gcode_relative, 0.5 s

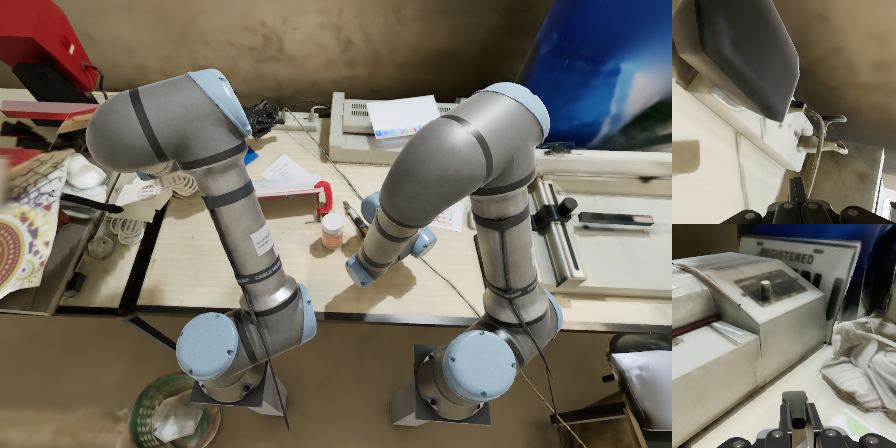R 552 -269 44, 62 -69 -37, -74 -67 0, 14. L 719 234 78, 50 -69 -53, 36 -39 85, 0. Camera -157 1 948, 51 3 -86, 7 -100 0

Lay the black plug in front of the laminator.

T1 G91 G1 X0.2 Y-0.2 Z-0.5 A0.0 B0.0 C0.0 S0.0
